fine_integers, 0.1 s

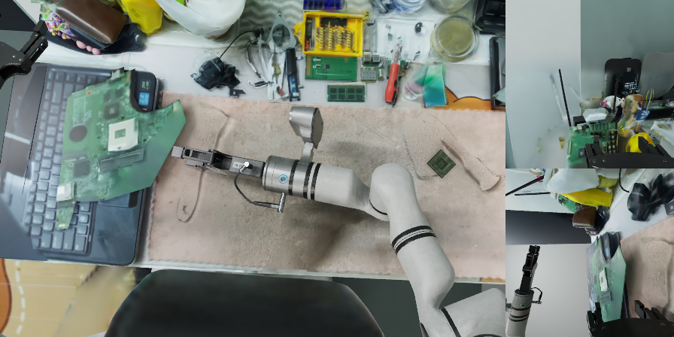R 280 103 55, 17 95 -26, -4 -26 -97, 56. L 427 334 210, 94 -23 -26, -24 -97 1, 63. Camera 148 5 856, 15 -1 -99, 5 -100 2
28015,10335,5463,-18279,1605,-1311,5640,42687,33425,21009,23638,-2757,18065,6280

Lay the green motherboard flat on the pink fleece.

28176,10155,4961,-18122,1696,-1303,5564,42687,33425,21009,23638,-2757,18065,6280
